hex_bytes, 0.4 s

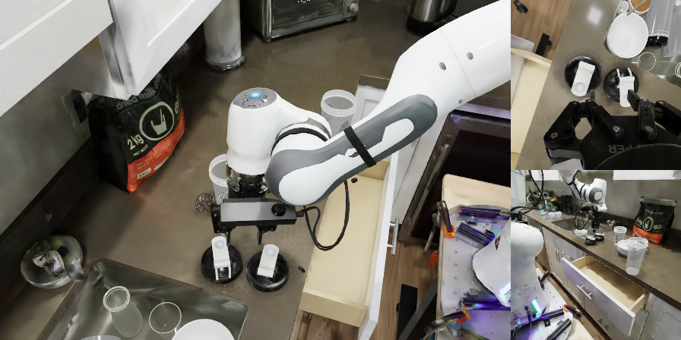R -27 736 495, -8 99 -13, -99 -9 -11, 62. Camera 836, 0 72 69, 100 0 0

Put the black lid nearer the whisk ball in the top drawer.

85C90E82584278E7A84C8
